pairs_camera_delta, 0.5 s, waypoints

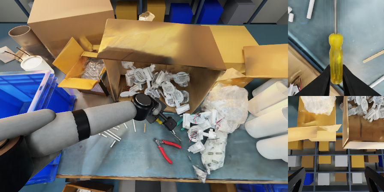R 299 51 164, 2 -37 93, -100 -2 1, 89. L 44 97 579, 5 45 89, -70 66 -29, 17. Camera 590, 0 -50 -86

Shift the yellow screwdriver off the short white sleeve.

R: grip=-1 | L: position x=-12 y=+10 z=+24 rotation rx=+0.0 ry=+0.7 rz=+0.7 grip=-6
